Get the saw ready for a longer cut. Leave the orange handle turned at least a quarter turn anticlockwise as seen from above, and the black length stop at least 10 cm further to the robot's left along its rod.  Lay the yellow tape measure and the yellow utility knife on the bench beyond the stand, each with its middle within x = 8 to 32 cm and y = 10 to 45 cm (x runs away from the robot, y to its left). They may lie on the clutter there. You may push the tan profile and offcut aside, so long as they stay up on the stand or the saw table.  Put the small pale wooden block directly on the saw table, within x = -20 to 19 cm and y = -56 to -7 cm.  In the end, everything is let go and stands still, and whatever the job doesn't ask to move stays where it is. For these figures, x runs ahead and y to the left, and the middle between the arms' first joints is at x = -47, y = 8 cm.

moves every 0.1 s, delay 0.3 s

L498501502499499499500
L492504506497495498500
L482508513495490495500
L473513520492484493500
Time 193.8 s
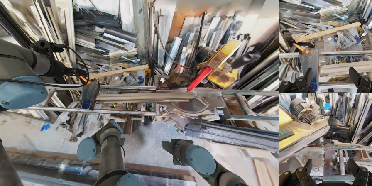C562 R672585315506587549600497494087 L407589331504588548600500492088

L465518527490480491500
L460525532487476491500
L456532536486474491500
L455538538485472492500
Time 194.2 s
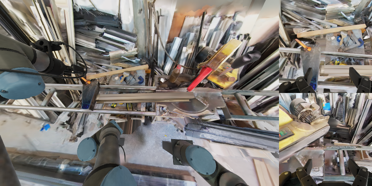C562 R672585315506587549600497494087 L400593335504591542600493506088

L454544539485471493500
L456549539485471495500
L459552536485472496500
L464552533486474498500
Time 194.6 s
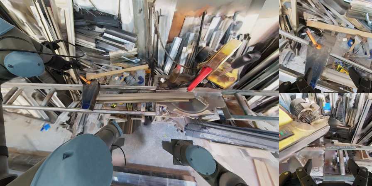C562 R672585315506587549600497494087 L385605348503596526591487540088

L469549528488477499500
L475543524490481500500
L482535517492485500500
L489522511495491500500
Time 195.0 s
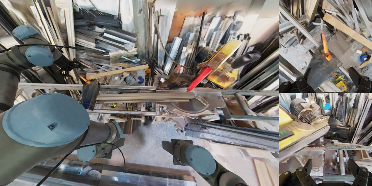C562 R672585315506587549600497494087 L370623360501600509571493570088

L495510505498496500500
L498502502
hold
hold
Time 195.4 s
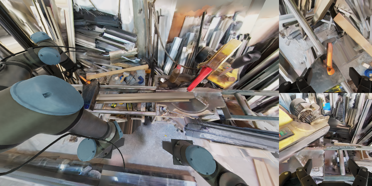C562 R672585315506587549600497494087 L364634366500600500558500581088

hold
L501506499500500501478
L502512498500500500478
L503516496500500500479
L502510497500500500494
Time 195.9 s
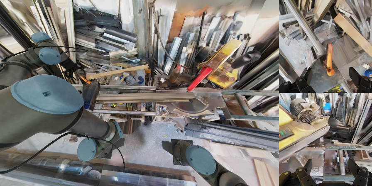C562 R672585315506587549600497494087 L364635366500600500558500582088

L501511497500500500478
L501512497500501500478
L503516496500501500479
L502512497500501500494
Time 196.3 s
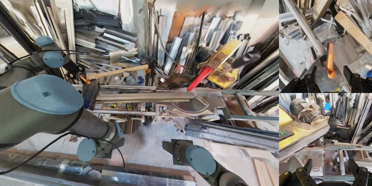C562 R672585315506587549600497494087 L365639365500600500558500582066

L501512498
L500513500
L500517500
L500514500
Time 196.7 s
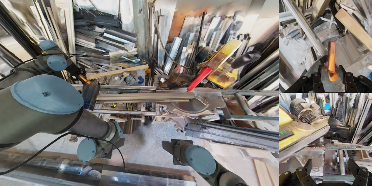C562 R672585315506587549600497494087 L365644364500600500558500581044

L500511499500497500500
L500508498500494500500
L499505496500486500500
L499503494500481500500
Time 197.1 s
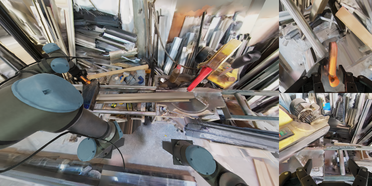C562 R672585315506587549600497494087 L365648364500600500558500581044

L498501493500476500500
L499500492500477500500
L499499492500477500500
L500499492500477500500
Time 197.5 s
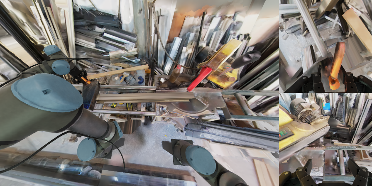C562 R672585315506587549600497494087 L365650363500600500543500590044

L501499493500477500500
L501500492500477500500
L501500492500477500500
L502500492500476500500
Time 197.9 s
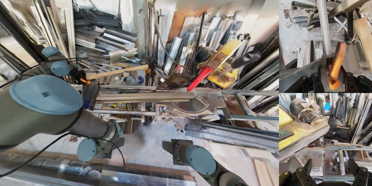C562 R672585315506587549600497494087 L365650360500600500515500599044

L502500493500477500500
L503499493500477500500
L503499493500477500500
L504499493500477500500
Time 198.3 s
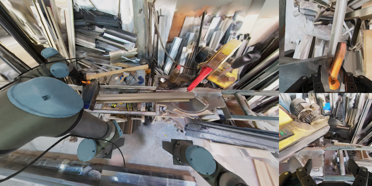C562 R672585315506587549600497494087 L365650357500600500486500599044

L505500494500477500500
L505500494500477500500
L505500495500477500500
L506500495500477500500
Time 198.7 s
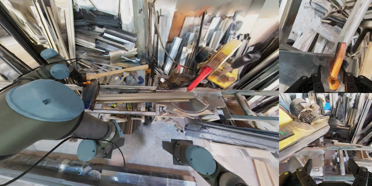C562 R672585315506587549600497494087 L366650355500600500458500591044

L506500495500477500500
L507500495500477500500
L507500496500477500500
L508500497500477500500
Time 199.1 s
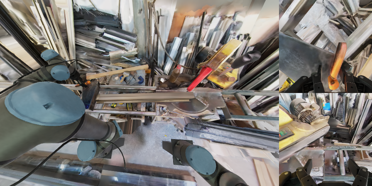C562 R672585315506587549600497494087 L368650353500600500434500575044

L508500498500477500500
L508499498500477500500
L508499498500477500500
L508499499500477500500
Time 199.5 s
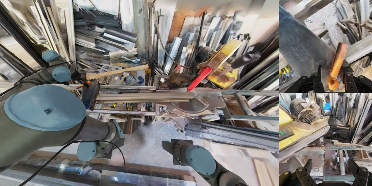C562 R672585315506587549600497494087 L370650352500600500415500553044

L508500500500477500500
L508500500500477500500
L503500505500485500500
L498500509500494500500
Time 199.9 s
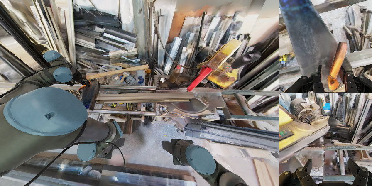C562 R672585315506587549600497494087 L373650352500600500403500526044

L495500515
L497500516
L499500517
L500500514
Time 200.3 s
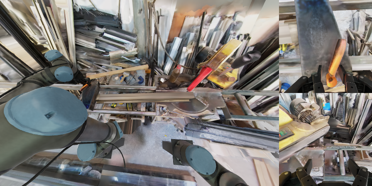C562 R672585315506587549600497494087 L373650354500600500400500510044

L497501511
L494500509
L489500506
L486500503
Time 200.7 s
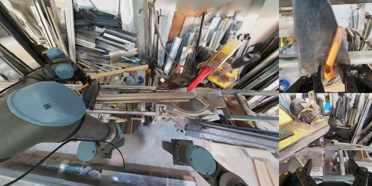C562 R672585315506587549600497494087 L372650359500600500400500510044

L481500502
L481500502
L481500502
L482500502
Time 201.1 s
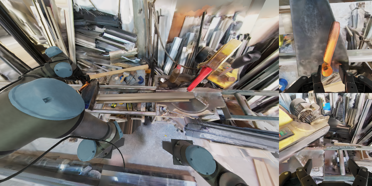C562 R672585315506587549600497494087 L369650361500600499401500510045

L484500501
L484500501
L483500501
L480500502
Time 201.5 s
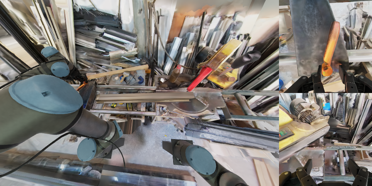C562 R672585315506587549600497494087 L363650361500600499401500510045

L481500501
L481500501
L481500501
L483500501
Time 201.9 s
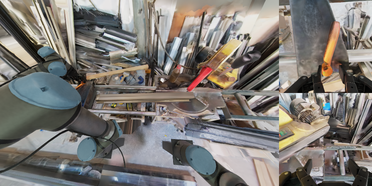C562 R672585315506587549600497494087 L358650362500600500401500510045

L484500501
L483500501
L481500501
L481500501
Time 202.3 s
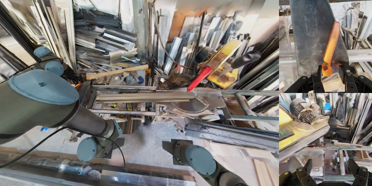C562 R672585315506587549600497494087 L352650362500600500401500510045

L481500501
L480500501
L483500501
L487500501
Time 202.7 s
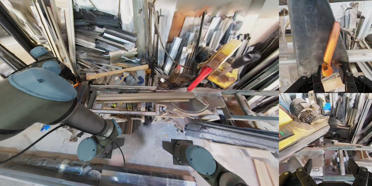C562 R672585315506587549600497494087 L346650362500600500401500510045

L490500500
L495498500
L499496500
L502481500
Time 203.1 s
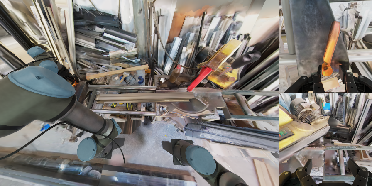C562 R672585315506587549600497494087 L342650363500600500401500510045

L503467500
L516456507501508500500
L527456515500516500500
L523470514500514500500
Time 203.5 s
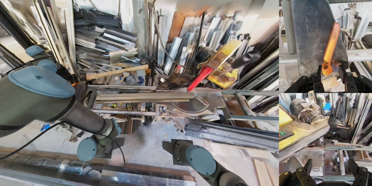C562 R672585315506587549600497494087 L341647363500600499400500510044

L510486506500506500500
hold
hold
hold
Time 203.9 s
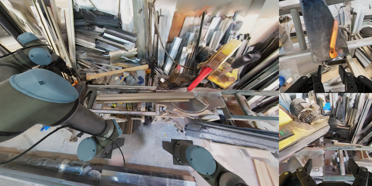C562 R672585315506587549600497494087 L348634367500600500403500523044

hold
L512510513501505500500
L547536543503519498500
L599570576505536496500
L582557559503529497500
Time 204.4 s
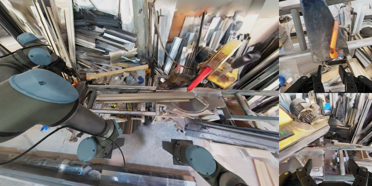C562 R672585315506587549600497494087 L348634367500600500403500524044

L608568557504534497500
L629576548505538496500
L618568540504534496500
L599555520503527496500
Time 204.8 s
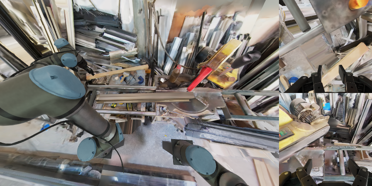C562 R672585315506587549600497494087 L375652387504600504416501555044

L568537509502518498500
L559533507502516498500
L515510501500504500500
hold
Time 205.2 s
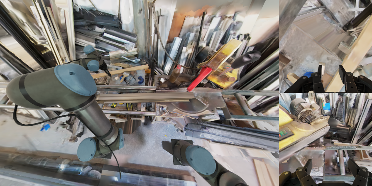C562 R672585315506587549600497494087 L413674400510599507443500582044

hold
hold
hold
hold
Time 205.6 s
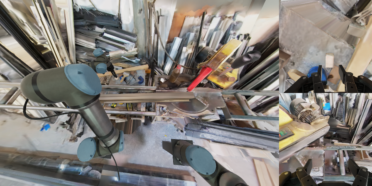C562 R672585315506587549600497494087 L422680401512599507451500587044

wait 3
L500504500
L500507500
L499510500
L499510500
L499509500500501500500
L499507500
L499506499
L499506500
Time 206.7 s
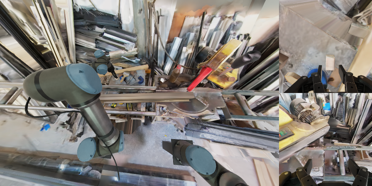C562 R672585315506587549600497494087 L422683401512599506451500587044

L499506500
L499506500
L499505500
L499505500
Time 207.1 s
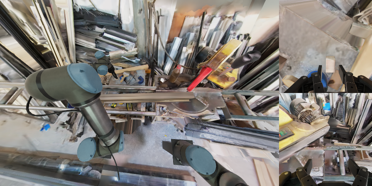C562 R672585315506587549600497494087 L422685401512599506451500587044

L499504500
L499504499
L499503499
L500503500
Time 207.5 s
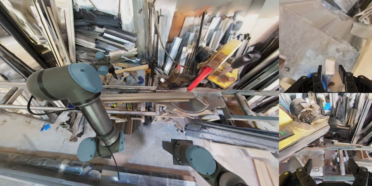C562 R672585315506587549600497494087 L422687402512599506451500587044

L500503500
L500504500
L499503500
L499503500
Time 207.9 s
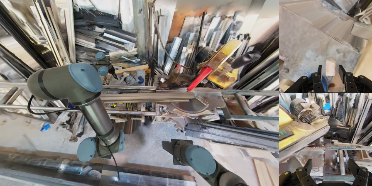C562 R672585315506587549600497494087 L422688401512599506451500587044

L500503500
L500504500
L500504500
L499502499
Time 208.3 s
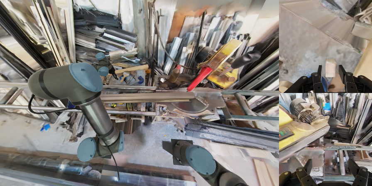C562 R672585315506587549600497494087 L422689401512599506451500587044

L499501499500500500460
L500500499500500500460
L500499500501500500460
L500499500501500500472
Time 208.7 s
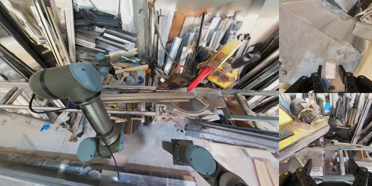C562 R672585315506587549600497494087 L422690401512599506451500587044

L499499500500500500476
L500499500500500499476
L500499500500500499476
hold
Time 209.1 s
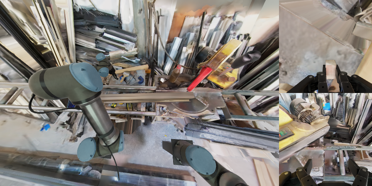C562 R672585315506587549600497494087 L422690401512599507451500587024

hold
hold
L501491499500499500490
L503482497500497500490
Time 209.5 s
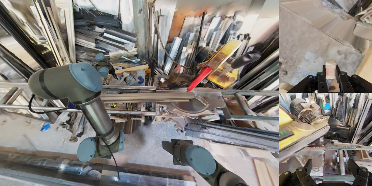C562 R672585315506587549600497494087 L422690401513599507451500587024

L506468495500494500490
L508462493500492500490
L510453491500491500490
L512449490500490500490
L514444490500489500490
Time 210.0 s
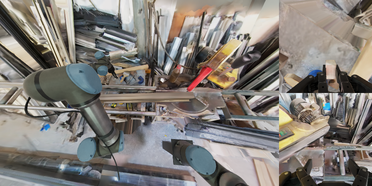C562 R672585315506587549600497494087 L423682400512599507447500585024

L516442489500488500490
L516441489500487500490
L517441488500487500490
L511462493500492500490
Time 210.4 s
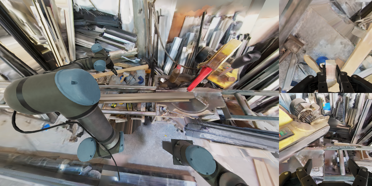C562 R672585315506587549600497494087 L428664397511599509437500578024

L506484497500497500490
hold
hold
hold
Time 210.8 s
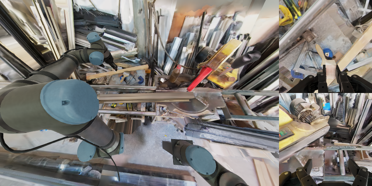C562 R672585315506587549600497494087 L433646393510599510427500569024

L505501499
L519502497500499500490
L539503493499498501490
L561504486
L578504479499497501490
L592506470499497501490
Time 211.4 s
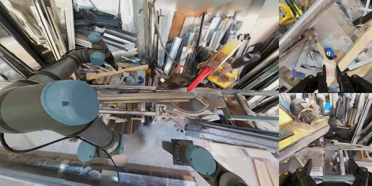C562 R672585315506587549600497494087 L437646393510599510427500568024

L602505461499495501490
L608505450499496501490
L610506439500495501490
L608506429500495501490
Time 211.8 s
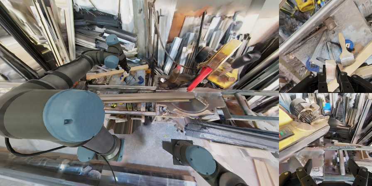C562 R672585315506587549600497494087 L465648385508599509424500565024

L603506421500495500490
L595505416501495500490
L586505412501495499490
L575505412501495499490
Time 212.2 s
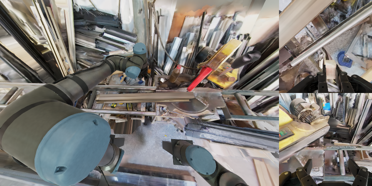C562 R672585315506587549600497494087 L505651363506599509420499561024

L563504416501496499490
L551503424501497499490
L539502435501497499490
L527502450
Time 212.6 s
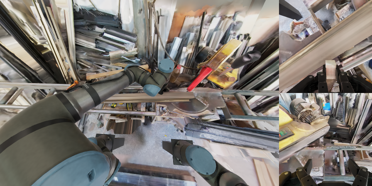C562 R672585315506587549600497494087 L535653332506599510417500556024

L515501469
L506500487
L501500497
hold
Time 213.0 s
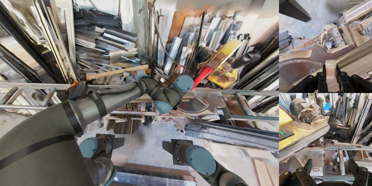C562 R672585315506587549600497494087 L549654310507599511415500553024

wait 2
L501505499
L501509499
L502513499
L502513500
L502512500
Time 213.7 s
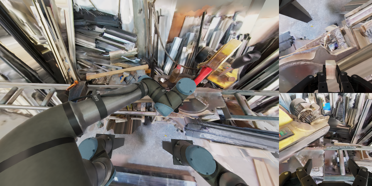C562 R672585315506587549600497494087 L550654308507599512415500553024

L501511500
L501510500
L501509500
L501508500
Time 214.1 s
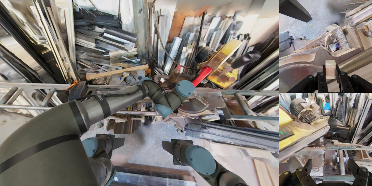C562 R672585315506587549600497494087 L551658308507599512415500553024

L501507499
L501506499
L500506499
L499506500
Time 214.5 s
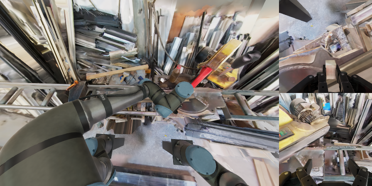C562 R672585315506587549600497494087 L552661308507599512415500553024

L499506500
L500505500
L500505500
L500504500
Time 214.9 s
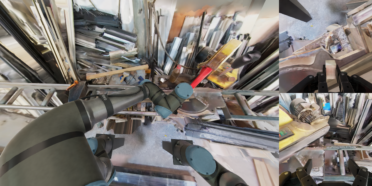C562 R672585315506587549600497494087 L552663308507599512415500553024

L500504500
L500504500
L499505500
L499504500
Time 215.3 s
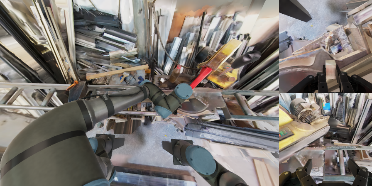C562 R672585315506587549600497494087 L552664308507599512415500553024

L499504500
L500504500
L500504500
L500504500
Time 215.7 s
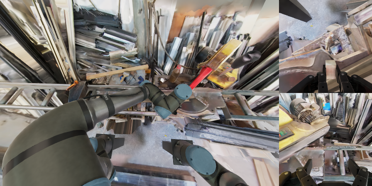C562 R672585315506587549600497494087 L552665308507599512415500553024

L500504500
L499504500
L499503500
hold
